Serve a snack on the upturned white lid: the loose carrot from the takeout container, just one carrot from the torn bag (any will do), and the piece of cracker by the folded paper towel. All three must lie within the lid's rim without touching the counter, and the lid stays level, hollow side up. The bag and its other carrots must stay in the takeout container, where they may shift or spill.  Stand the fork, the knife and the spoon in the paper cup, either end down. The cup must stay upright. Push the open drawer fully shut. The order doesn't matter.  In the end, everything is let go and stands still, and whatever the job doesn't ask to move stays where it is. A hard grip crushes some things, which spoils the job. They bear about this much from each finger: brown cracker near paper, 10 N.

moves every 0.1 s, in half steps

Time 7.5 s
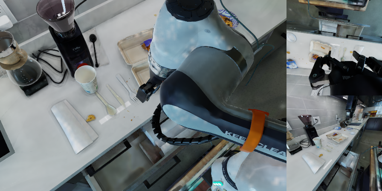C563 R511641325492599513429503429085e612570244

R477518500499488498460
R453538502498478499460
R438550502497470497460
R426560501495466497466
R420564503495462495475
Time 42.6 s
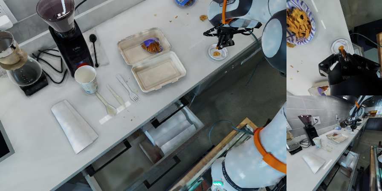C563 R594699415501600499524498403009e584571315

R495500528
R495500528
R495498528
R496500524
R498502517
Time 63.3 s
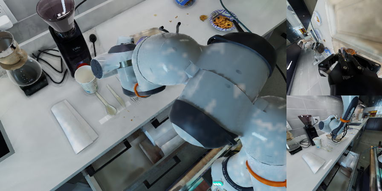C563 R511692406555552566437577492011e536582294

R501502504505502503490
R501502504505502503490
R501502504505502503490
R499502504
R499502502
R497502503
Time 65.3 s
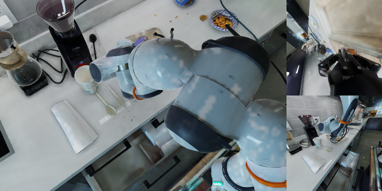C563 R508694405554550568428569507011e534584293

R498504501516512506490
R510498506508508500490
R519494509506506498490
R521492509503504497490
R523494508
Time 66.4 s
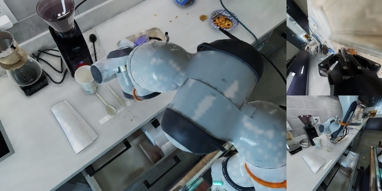C563 R510694407556547569427568513011e532585292

R507500496
R506500498
R504498499
hold
hold
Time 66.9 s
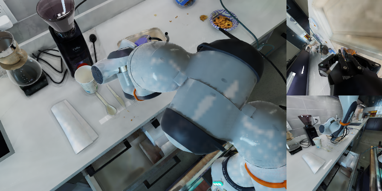C563 R511694407556546568428568513011e532585292

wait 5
R494490500495492489490
R488482501492484477490
R484476502487478468490
R482474501486474462490
R478472502485474460490
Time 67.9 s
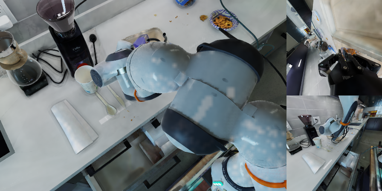C563 R510691407555541572437578504011e532585292

R477472500485474459490
R473472499484474457490
R473474499484476455490
R470474498486476454490
R468476498486476454490
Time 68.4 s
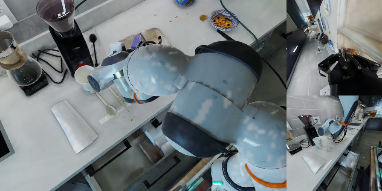C563 R506687407554534577459590488011e532585291

R468482498487478458490
R470488498489480459490
R475492498491484465490
R484498502493490475490
R493500506495494483490
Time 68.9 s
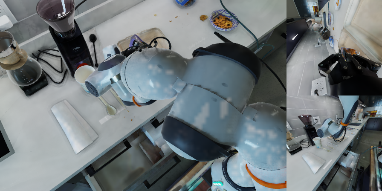C563 R503684406551529581477595480011e532585290

R500502508499496488490
R505504511499498490490
R505504509500498492490
R505506509498498492490
R504506507498498492490
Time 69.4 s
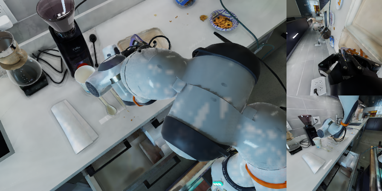C563 R503684407551528581479596480011e532585290

R504506507498498492490
R504506507498498492490
R503506505498500494490
R502506506
R499506502
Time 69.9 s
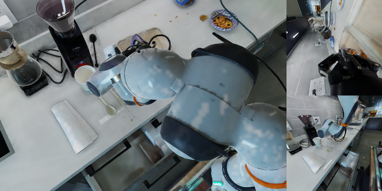C563 R504684407552527581481596479011e531586290

R494504502
R492502500
R492502500
R494502500
hold
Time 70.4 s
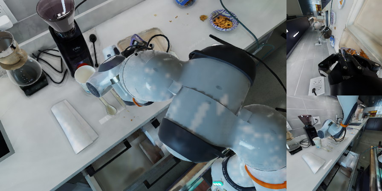C563 R503684408551526582483596480011e530586290

hold
hold
hold
hold
hold
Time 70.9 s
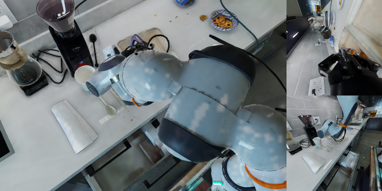C563 R503685408552527581482596479011e530586290

hold
R516502512488508507490
R531502523477516514490
R547502537467520523490
R558500545462522529490
R561500542459522534490
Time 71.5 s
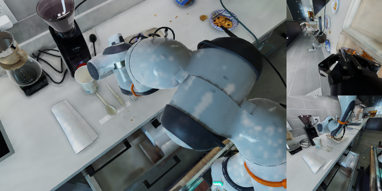C563 R509687413557544570470590468011e533585295

R557502534460522536490
R541506522460522538490
R528512511463522539490
R519516503463522539490
R517518502465522540490
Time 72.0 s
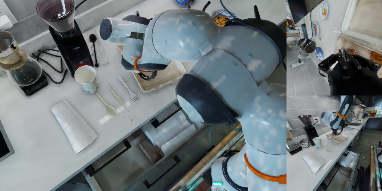C563 R517689418553569549447573456010e541582303

R516518500467522540490
R519518501468520542490
R518518499468520542490
R519518495470522543490
R519518493472522543490
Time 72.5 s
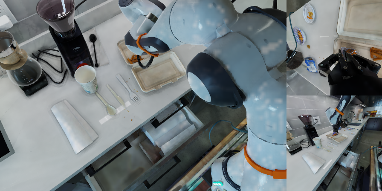C563 R521695420538589526425546453010e548581311

R516520490472522543490
R509512487482514532490
R507510486483514529490
R502510483484512527490
R501510479484512527490
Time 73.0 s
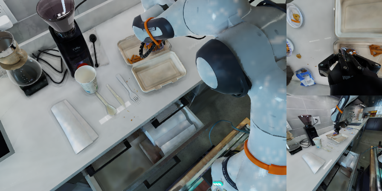C563 R525700420519598510412521458010e554581316

R502506483489510522490
R503506487489506522490
R502508485489502522490
R502510485488500524490
R505510486489500522490
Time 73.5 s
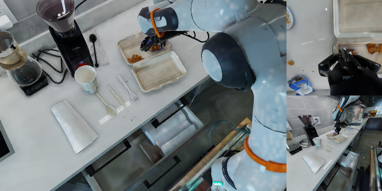C563 R525702421506600503408506460010e558581319

R505506486492500515490
R502504485494500510490
R500502484495500505490
R497502482
R497502482
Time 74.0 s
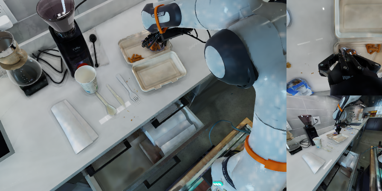C563 R526702421501600501408502460010e559581320

R497502482
R497502482
R500500484
R500500485
R503500489
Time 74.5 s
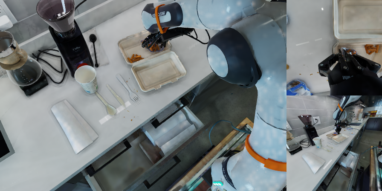C563 R525702420500600500408500460010e560581320

R504500493
R506498498
R504498501
R503498503
R503498503
R503498503
R503498503
R503498503
R501498504
R501498504
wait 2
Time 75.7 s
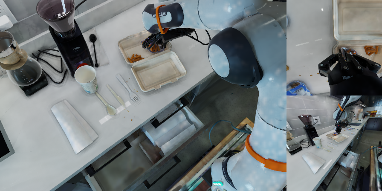C563 R525703419500600499408500460010e561580320

R501498502502500499514
R501498502502500499509
R501498502502500499509
hold
hold
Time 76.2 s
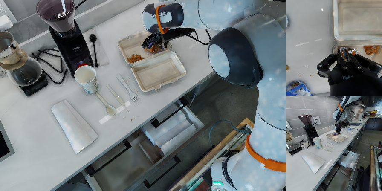C563 R526702419500600500408500460019e561580320

hold
hold
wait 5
R500474500
R500444500
R488436495499486498500
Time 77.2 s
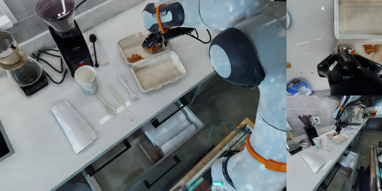C563 R525699419500600502409501459019e561579319

R478438487498472499500
R468450482496458499500
R461464479496450499500
R460474482494446500500
R458480482494444500500
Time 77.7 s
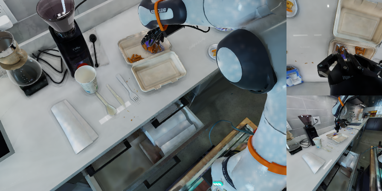C563 R520691417500600502421501438019e562576315

R458482484496444499500
R459484486496444499500
R461486486496444499500
R461488488496442499500
R461492488494442500500
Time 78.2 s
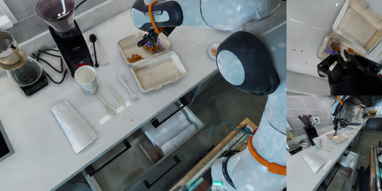C563 R512689413500600502446502416019e562576314

R461494488494444500500
R462496489494444500500
R461498492496444499500
R461500494496444499500
R461502494496444499500
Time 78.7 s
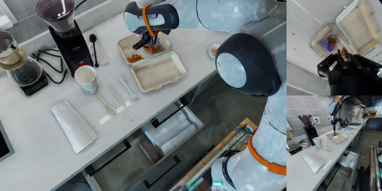C563 R505689410500600502477502403019e561576313

R461504494494444500500
R460506496494444500500
R463508500494446500500
R465510501496452501500
R470510504496460501500
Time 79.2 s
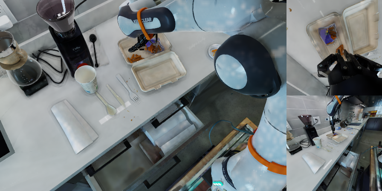C563 R499689407501600502509502400019e560576313

R477508508496472501500
R478508510496476501500
R478508512496474501500
R476510511496472501500
R475510509494472502500
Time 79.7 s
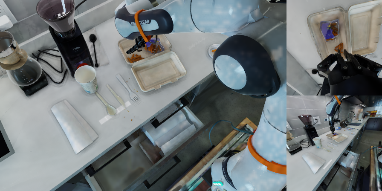C563 R496689405501600502522502403019e559577314

R478508510494478502500
R483508513494486502500
R489506513496490501500
R491506513496494501500
R493504512496494501500
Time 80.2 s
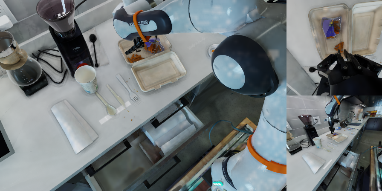C563 R495690405500600502530502405019e559577314

R493504512494496502500
R495504512
R496504509
R495504503
R493502498
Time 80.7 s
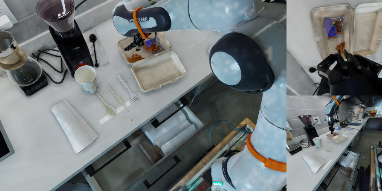C563 R494691407500600500532500405019e559579317

R495500495
R497496495
R501496496
R501498496
R501498496
R501498496
R501498496
R501498496
R501498496
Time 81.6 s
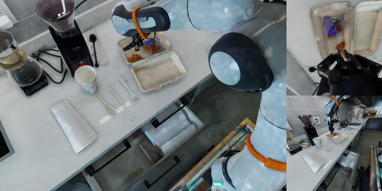C563 R493691407500600499532500405019e558579317

R503498497
R503498497
R503498497
R505522495502498499500
R506542490
R504550491
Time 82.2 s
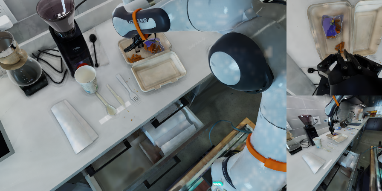C563 R494693406500600499532499405019e558580317

R501554496502496499500
R498552501
R495548503504494501500
R493544506504494501500
R492538508504496501500
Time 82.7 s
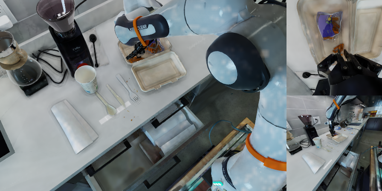C563 R495700403501600498532498405019e558581318

R492534508504496501500
R492526510504496501500
R492526510504496501500
R492526510504496501500
R490526511504496501500
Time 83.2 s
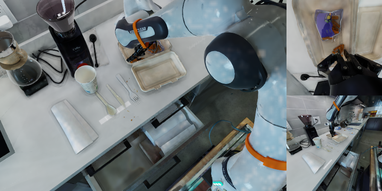C563 R495703403501600497533497406019e557581319

R490526511504496501500
R491522513506496500500
R492520510504496501500
R492520510504496501500
R494518510
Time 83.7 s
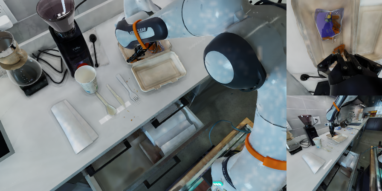C563 R495704404500600498533498406019e557582319

R494518510
R496518507
R496512507
R497504505
R499496504
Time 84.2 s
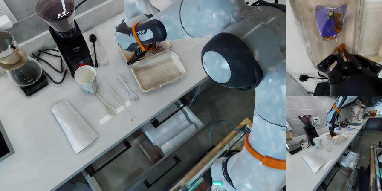C563 R494706404500600499534499406019e556583320

R499496504
R501498504
R501498502
hold
hold
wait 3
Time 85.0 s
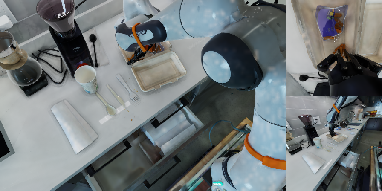C563 R494706404500600500535500406019e556583320

R501498502500502500481
R501498502500502500481
R501498502500502500484
R500500500500502500492
R502500499500502500493
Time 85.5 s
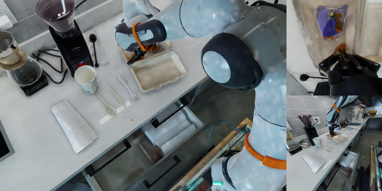C563 R494706405500600500535500406007e556583320

R502500499500502500493
hold
hold
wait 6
R510456499
R518412499
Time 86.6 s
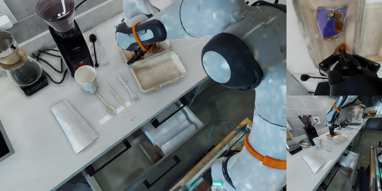C563 R494705405500600500534500406007e557582320

R556390500
R593380498499502498493
R614410494
R622444486
R618474479496498501493
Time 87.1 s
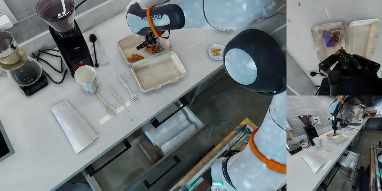C563 R509688409501600502530502405007e565575314

R583490476
R577496477
R573494480497498503493
R583494484
R565492487
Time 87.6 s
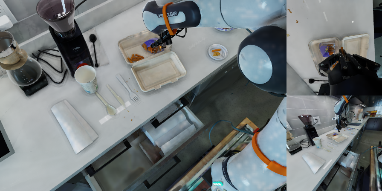C563 R526689408503600500529499404007e570571311

R569492488500498506493
R573492487500498506493
R583492486500498508493
R565492487500498508493
R567492486500498508493
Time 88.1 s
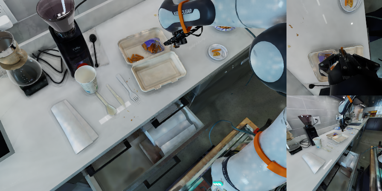C563 R541689409503600500528499404007e575569308

R569492486500498508493
R577492488500498508493
R559492488500498508493
R563492489500498508493
R565492489500498508493
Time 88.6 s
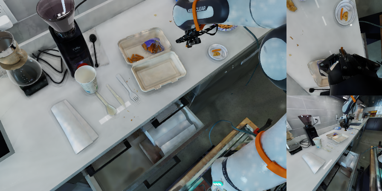C563 R555688409503600499526499404007e578568306

R576492490502498508493
R560492490502498508493
R561496490502500508493
R563500489500500508493
R574502490500498508493
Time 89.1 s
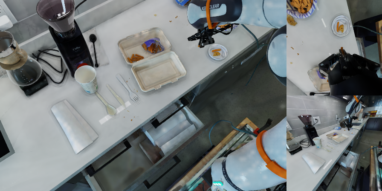C563 R570689409503600499524498403007e582567305

R558502493502498508493
R561508494502498508493
R561516494502498508493
R564520493502498508493
R553518496502498508493
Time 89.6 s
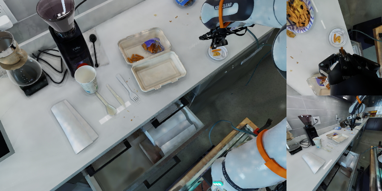C563 R584691409503600499523499403007e584567306

R545524498502498508493
R533526501502498508493
R527528501502498506493
R523526502500498506493
R519522503500498506493
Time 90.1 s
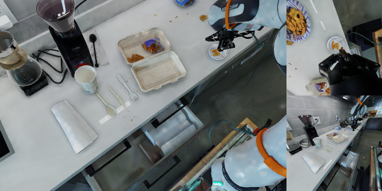C563 R592695409503600499522499403007e586567307

R516518504502498506493
R512514505502498506493
R510514506502496508493
R510514506502496508493
R512514505502496506493
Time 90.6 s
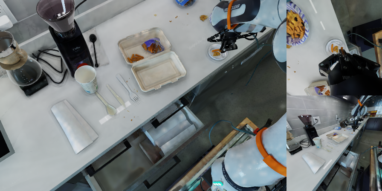C563 R596697409502600499522498402007e586568309

R507510504502498506493
R501508504502498506493
R497504505502498506493
R495502505502496506493
R493502506502496506493
